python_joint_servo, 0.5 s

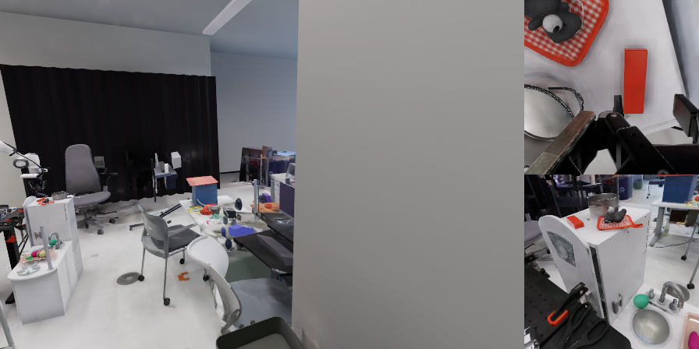R joints 19 -2 -15 -139 1 138 -69, 483 33 99, 1 1 -100, -95 31 -1, 51. Camera 1527 -2984 790, 36 91 -22, 93 -36 0
arm.servo_j([0.330, -0.027, -0.268, -2.429, 0.010, 2.414, -1.204])
arm.gripper.move(0.051)

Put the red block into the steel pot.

arm.servo_j([0.335, 0.104, -0.261, -2.410, 0.050, 2.508, -1.206])
arm.gripper.move(0.050)
